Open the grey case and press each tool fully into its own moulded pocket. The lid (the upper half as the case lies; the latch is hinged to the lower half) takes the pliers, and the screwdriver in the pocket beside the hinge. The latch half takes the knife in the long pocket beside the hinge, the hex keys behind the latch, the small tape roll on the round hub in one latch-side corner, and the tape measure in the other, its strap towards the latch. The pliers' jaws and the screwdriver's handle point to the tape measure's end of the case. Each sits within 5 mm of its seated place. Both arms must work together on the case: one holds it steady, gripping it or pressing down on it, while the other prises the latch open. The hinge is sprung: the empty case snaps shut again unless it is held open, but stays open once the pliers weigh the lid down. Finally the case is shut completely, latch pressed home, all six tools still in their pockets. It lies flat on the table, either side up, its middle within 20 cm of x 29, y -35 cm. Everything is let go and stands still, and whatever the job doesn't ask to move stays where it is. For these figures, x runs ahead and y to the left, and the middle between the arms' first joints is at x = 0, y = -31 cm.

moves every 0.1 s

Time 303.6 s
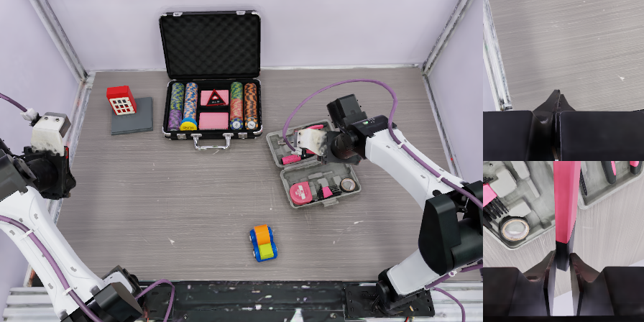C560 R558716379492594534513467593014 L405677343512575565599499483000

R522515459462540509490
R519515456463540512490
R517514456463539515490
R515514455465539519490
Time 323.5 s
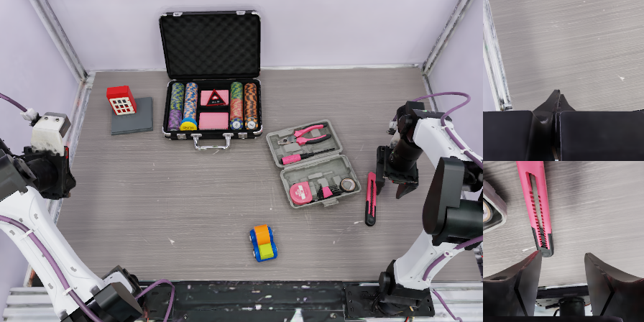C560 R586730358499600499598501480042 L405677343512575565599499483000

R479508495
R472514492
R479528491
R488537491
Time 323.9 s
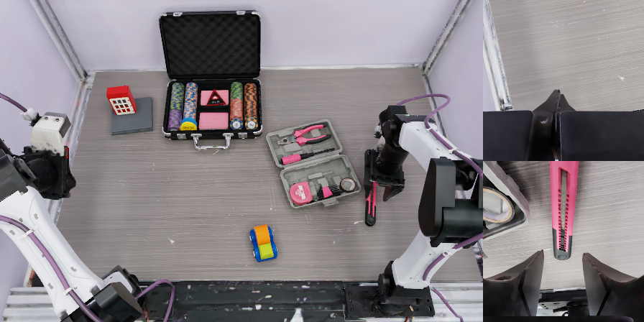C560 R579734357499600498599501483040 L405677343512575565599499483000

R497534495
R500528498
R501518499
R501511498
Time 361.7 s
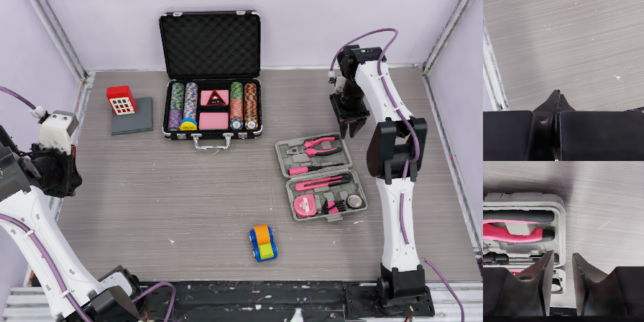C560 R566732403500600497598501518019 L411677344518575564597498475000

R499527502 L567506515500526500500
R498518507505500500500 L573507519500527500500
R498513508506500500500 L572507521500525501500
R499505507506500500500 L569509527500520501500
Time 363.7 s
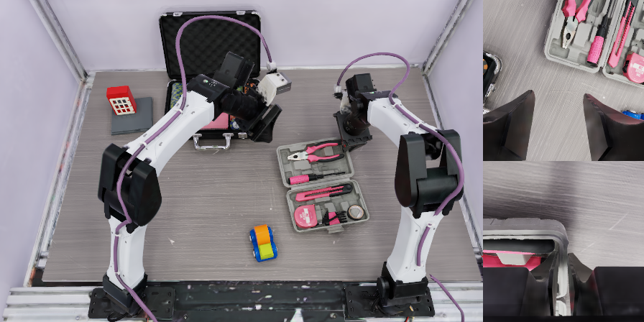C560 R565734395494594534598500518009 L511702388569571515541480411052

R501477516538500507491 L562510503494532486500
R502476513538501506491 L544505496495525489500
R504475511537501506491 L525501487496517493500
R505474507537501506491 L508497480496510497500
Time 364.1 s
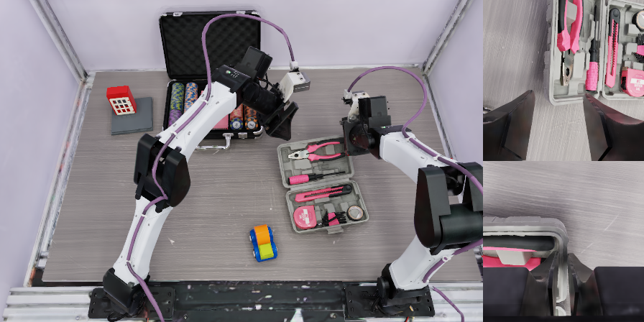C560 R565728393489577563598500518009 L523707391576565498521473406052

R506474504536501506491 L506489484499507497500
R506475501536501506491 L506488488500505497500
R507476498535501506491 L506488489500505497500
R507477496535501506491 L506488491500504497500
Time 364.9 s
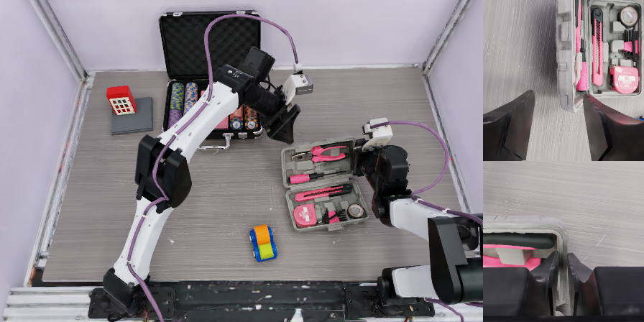C560 R566719387483533593598500518009 L525705388577563493515471405052

R505491507506501501491 L499497502
R505492507506502501491 L499497502
R505491507506502501491 L499498502
R505491507506502501491
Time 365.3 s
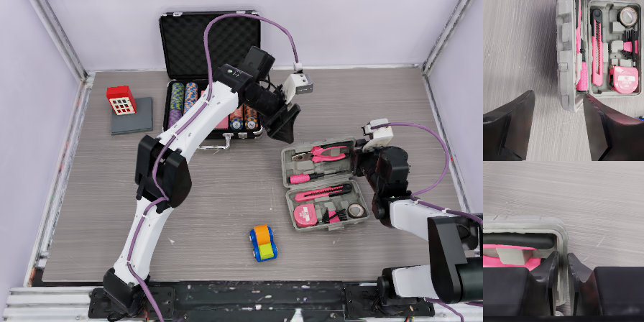C560 R566719387483531593598500518009 L525704388577563493514471405052

R504492507505502501491
R503492506504501500491
R502492505504501500491
R502492504503501500491
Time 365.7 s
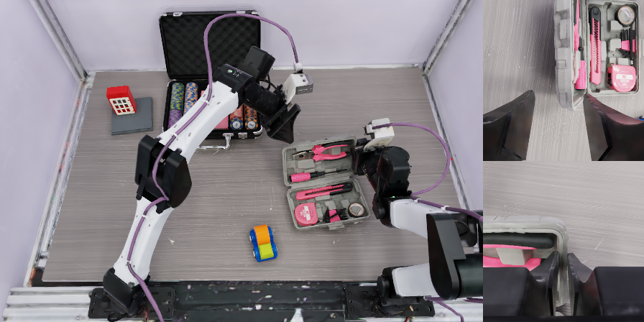C560 R567719388483530594598500518009 L525704388577563493514471405052

R501493503
R501495502
R500495502
R500495502
R500495502
R501495502
R501495502
R500495502
R500495502
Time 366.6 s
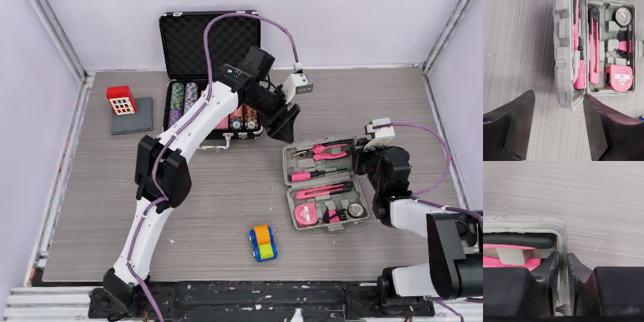C560 R567719388483529594598500518009 L525704388577563493514472405052

R500496502
R500496502
R500496502
R499496502
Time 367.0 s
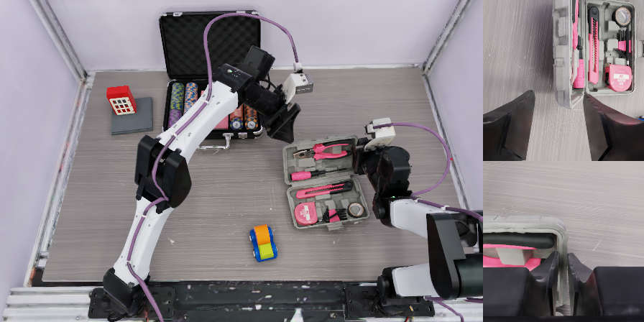C560 R568718388484529594599500517009 L525704388577563493514472405052

R499496502
R499496502
R499497501
R499497502 L500510496498500500500
R499497501 L499520492495500499500
R499497501 L500527490495500499500
R499497501 L502527491496500498500
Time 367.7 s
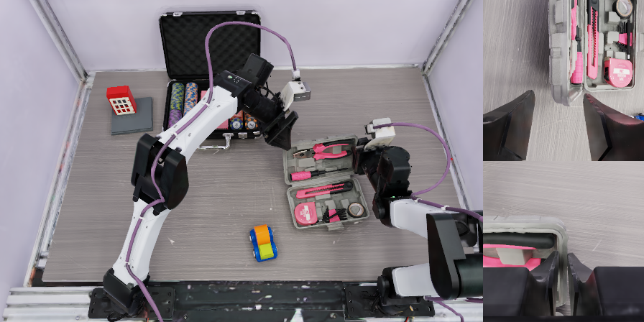C560 R568718388484529594599500517009 L523710385576565491515469406052

R499497501 L506523494498500497500
R499497501 L507518495499500496500
R499497501 L508508497500501496500
R499497501 L508502498500501496500
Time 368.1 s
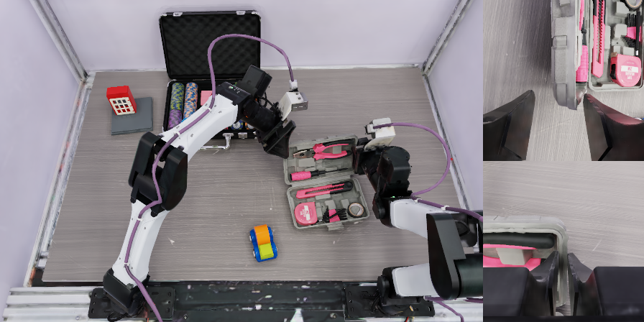C560 R568718388484529594599500517009 L523717384576565491516468407052

R499497501 L508497498500501496500
R499497501 L507497497499501496500
R499497501 L506498495499501497460
R499498501 L506499494498501497460
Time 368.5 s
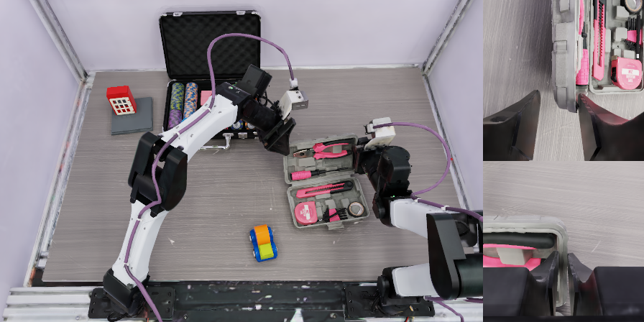C560 R568718388485528595599499516009 L524716384577563491515468406034

L505500494498501498472
L503502498499500500486
L502502498499501500486
L502502498499501500486
R498499495496500501491 L503503493493501499490
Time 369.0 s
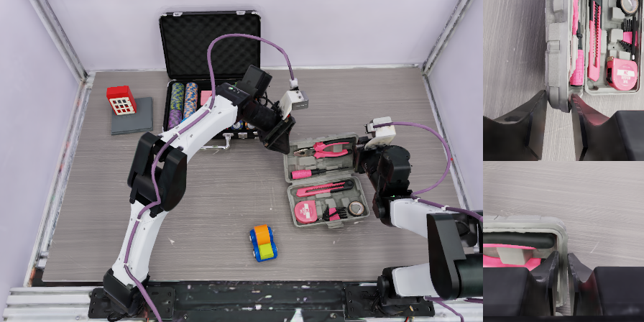C560 R568718389485528595599499516009 L524716384578562491515468406027

R497498492492501500491 L504505489487501498490
R497498492492501500514 L504505489488501498490
R498501494493501500511 L503506490489501499490
R497506496494500501510 L501508492491501500490
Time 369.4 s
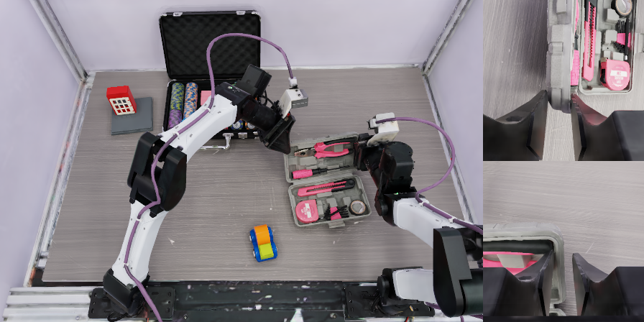C560 R569713388488529595599498513020 L524715383579561489515464408025

R495514494493498501500 L502508492492502500488
R495515494493498501500 L502508492492502500488
R495515494494498500500 L502508492493502500488
R495514494494498500500 L502508492493502500490
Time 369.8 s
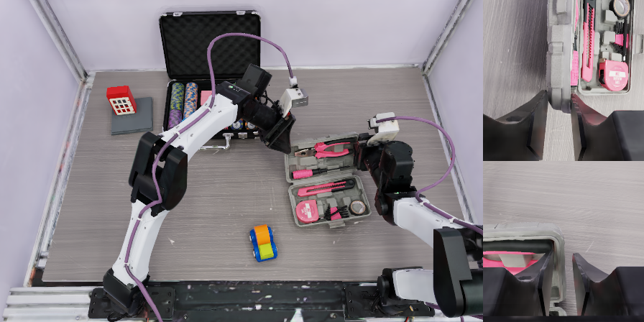C560 R569714388488530595599498513020 L525715383579560488516462409025

R495513495495498500500 L501508492494502500490
R497507482495498500500 L501508492495502500490
R499501470496498500500 L500507493497502500490
R517496467491498499500 L500507494
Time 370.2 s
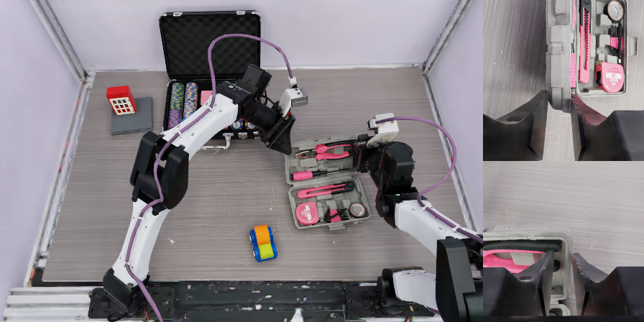C560 R567709385485528595599500516019 L525715382580558485514458411025

R537500469484500498500 L499507495
R558524473465501494500 L498507497
R567537476451500492500 L498507498
R551546468442495491520 L499501489512500504490
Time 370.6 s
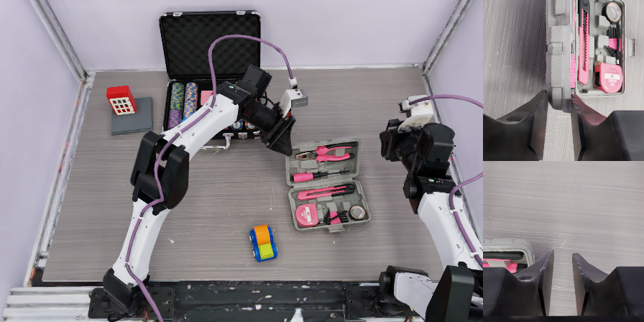C560 R584698386490540591599498512022 L525715381581557484513457411025

R535555455436492492520 L500495481523500506490
R520561441434491493515 L501490474534499508490
R517559433434492493500 L505484475541498509490
R515550437448495495500 L506482484546497508490
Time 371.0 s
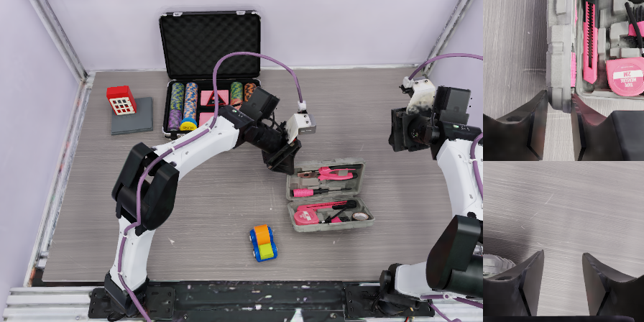C560 R590704383488576564598498521040 L526716366576565491509476403025

R512541444462498496500 L504481496548494506490
R509534451473499497500 L504478505551492503490
R509526462480500498500 L505474510553491500490
R510522469484501498500 L503475519542491499490
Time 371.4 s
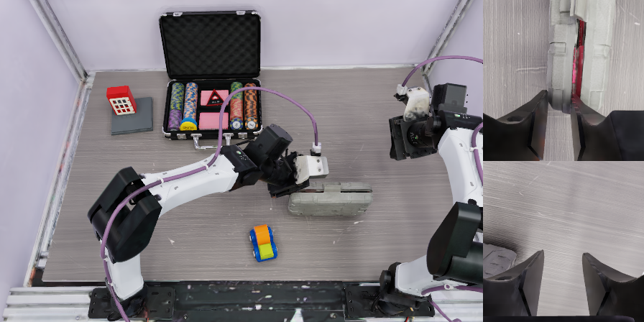C560 R591708376488586550597500524040 L527717354572569511503513401025

R509520473486501498500 L502477529530490498490
R508519477488501499500 L500478537520488496490
R504517482490501500500 L499479538516488495490
R501513486493500500500 L499479537515488495490
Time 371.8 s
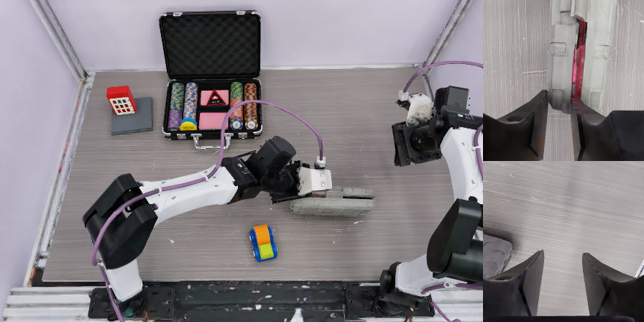C560 R593711372490590543597500523040 L528717353571568516501522402025

R498510490495500501500 L498478536514488496490
R498506494 L499478534513488496490
R498502498 L499478532513489495490
L501479529512490495490
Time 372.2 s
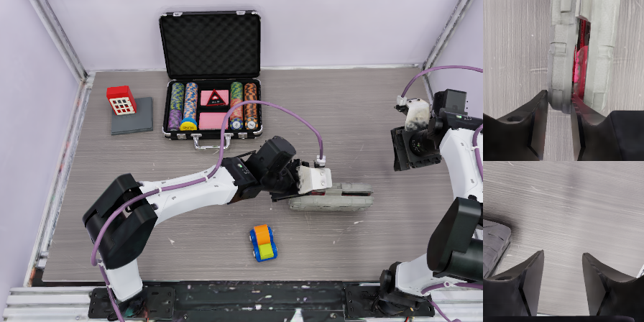C560 R593712370490591539597501523040 L528716356570568522505526404025

L502480525510492495490
L503481519508494495490
L504482514506497494490
L507483508504499494490
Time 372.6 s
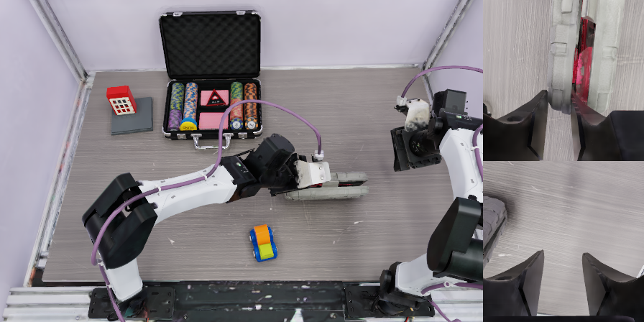C560 R593713370490591539597501523040 L526715361568567531511533406025

L508485503502501494490
L509487499501502495490
L508488497501502496490
L507489497501502496490
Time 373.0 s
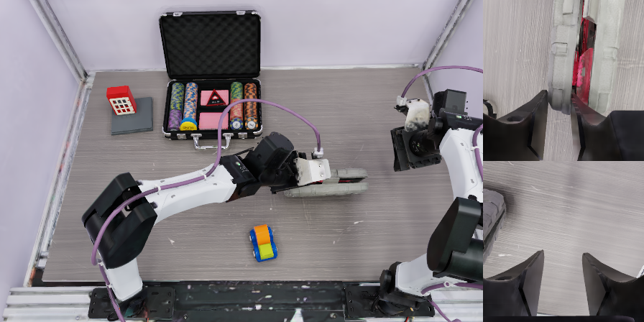C560 R593713370490591539597501523040 L526714362568565533513534407025

L506490497500502497490
L505491498500502497490
L504492497500502497490
L504492497
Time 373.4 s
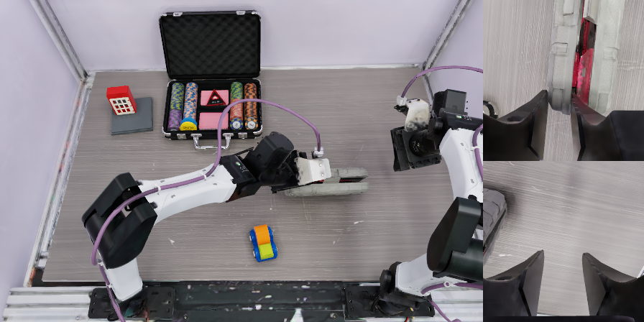C560 R593713370490591539597501523040 L527714363569564533513534407025

L503492498
L503494498
L502495498
L501497499
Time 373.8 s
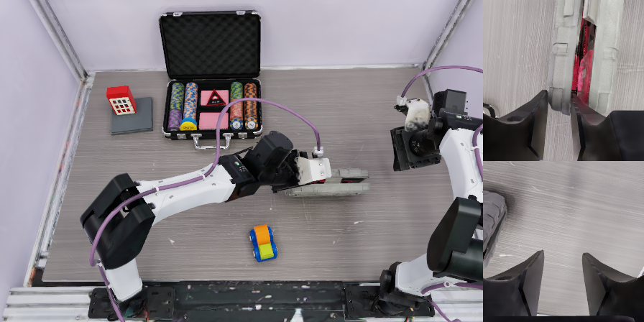C560 R593713370490591540597501523040 L527712362571563532512534407025

hold
L501503490511500502490
L503508481522499504490
L502514474532499506490
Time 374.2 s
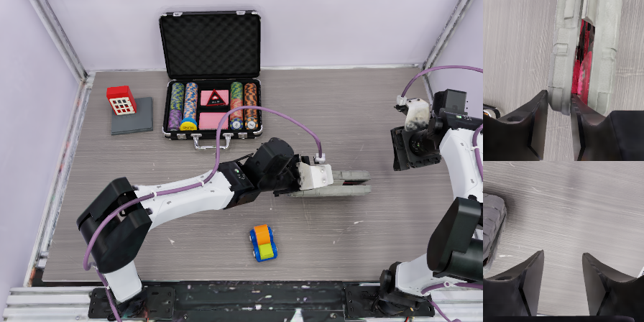C560 R593713370490591540597501523040 L529711358572558537512543410025

L501521472536498508490
L498527480536496509490
L493531487536494510490
L489528498527492510490
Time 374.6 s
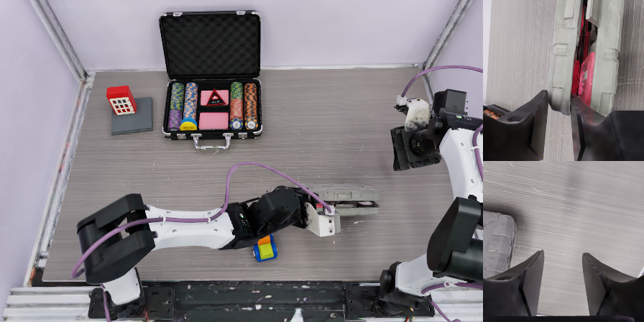C560 R593713370490591540597501523040 L533713347575544550507569428024

L487526507518491509490
L485528508511490510517
L483535503509489512517
L483544496504489514530
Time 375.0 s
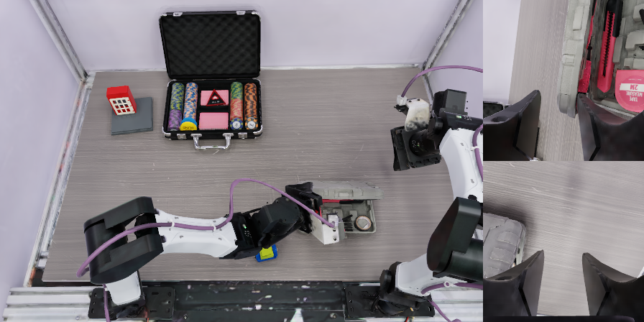C560 R593713370490591540597501523040 L536709348575534557514576437042

L482558488499491517517
L480565488495492518511
L477568490492492518500
R482502485490499503460 L476574489491493519500
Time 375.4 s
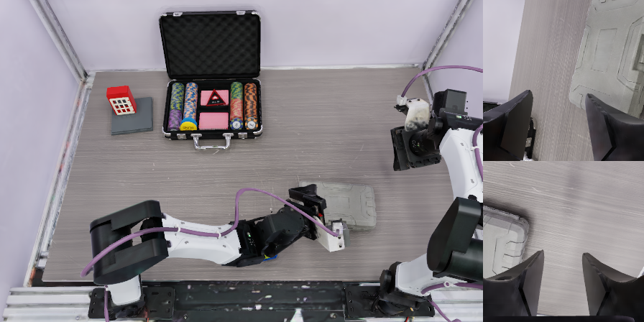C560 R593713370490591540597501523033 L538709344575531558517576437056

R463504471480498506460 L475577488491494520500
R448505457470497509474 L474574490493494521500
R439501450466497509500 L472571493494494522500
R445501456472499507500 L471569490495494523500
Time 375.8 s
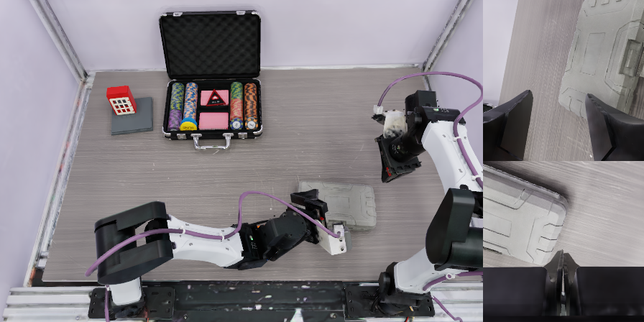C560 R578716361481597516596514525000 L539711342576532557519573434056

R450504462479501505500 L471568486496494523500
R457508473487502503500 L472567482496494523500
R462514479491503502500 L472567481496494523500
R476512485494503501500 L472564477495493524500
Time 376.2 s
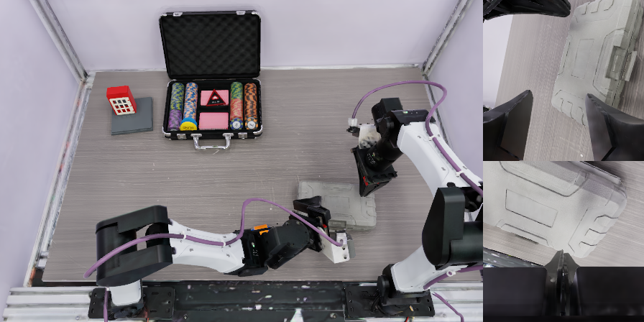C560 R565720353478598502595520524000 L541711337577531556519572433056

R487505493497503500500 L474561474494493524500
R495500499 L486560475484494524460
R498499499 L500556481475494523460
R499498498 L511554487467494522472
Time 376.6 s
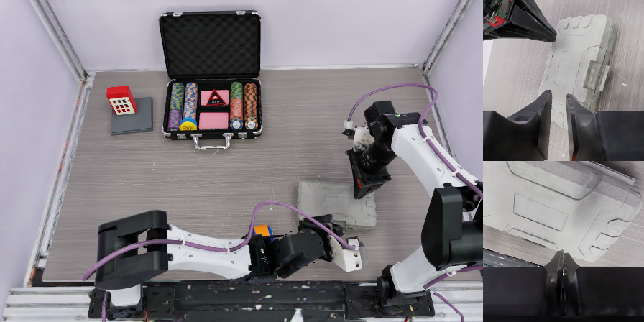C560 R563721353478598502595521521000 L548707330578535551521563425017

R499498497 L513565486461496524500
R500498497 L507583484457499528500
R500499497 L503592483455499530500
R500499497 L488592484465499531500
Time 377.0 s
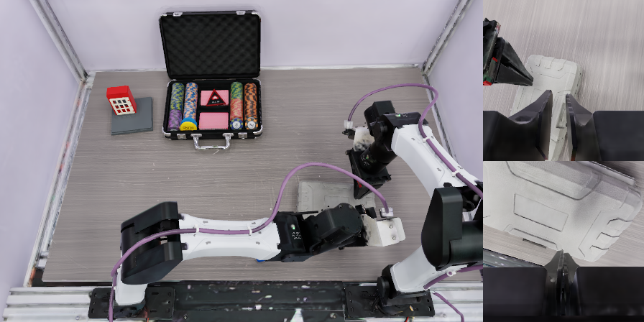C560 R563721353478598502596521521000 L563704328582546533519533408016

R500499497 L475588485476498530500
R500499497 L464585487485498530500
R501499498 L463580491491498529500
L466575495494497527500
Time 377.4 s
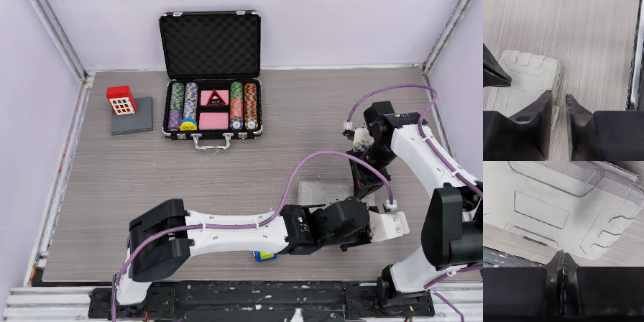C560 R563721352478598501595521521000 L564708325580554525516522404016

L467573498495497526500
L468568498496497524500
L470557499497497521500
L473541499498498517500
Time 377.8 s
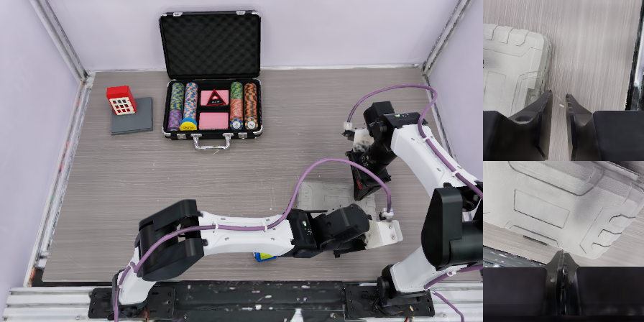C560 R563721352478598501595521521000 L560721324572565524514520403016

L480523500499498512500
L487510501500499507500
L493504501501499504500
L496502501
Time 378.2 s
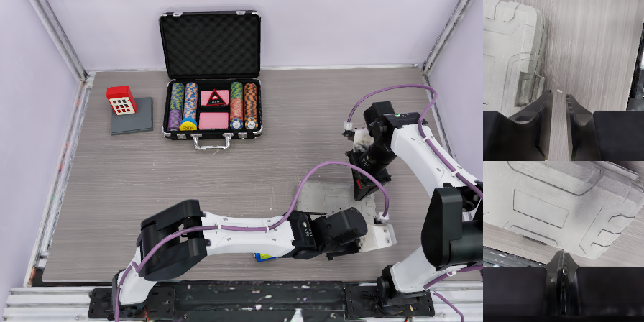C560 R563721352479598501596521521000 L556725324566571524513521403016

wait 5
L501498500
L502498500
L502498500
L502498500
L502498500
L501498500
L501498500
R503507498501506501500 L501507500500505499500
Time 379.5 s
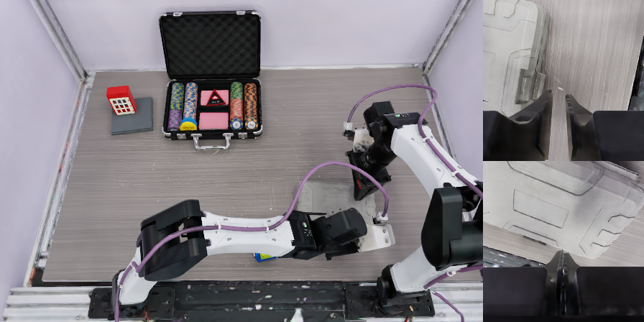C560 R563721352479598501596521521000 L555726324565571525513521403016

R507515495501512501500 L500517500500509499500
R510523492501517501500 L499525499500513499500
R513527490500520501500 L500528498499516498500
R510525495501518500500 L503528498499518497500
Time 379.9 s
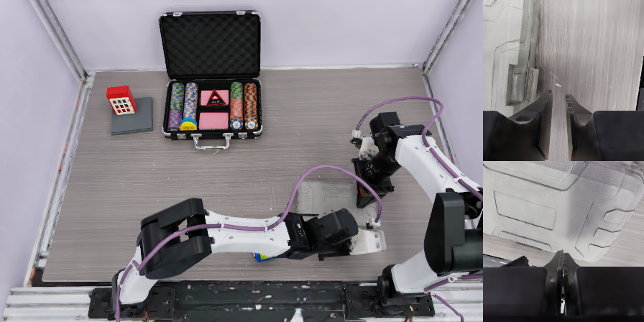C560 R566726348479598502597521509000 L552733325566572519505522403016

R507522499502515500500 L505529497499519497500
R504515502502510500500 L507520495499515497500
R503510503502507500500 L508510494499511496500
R507516499500504498500 L509501494499507496500
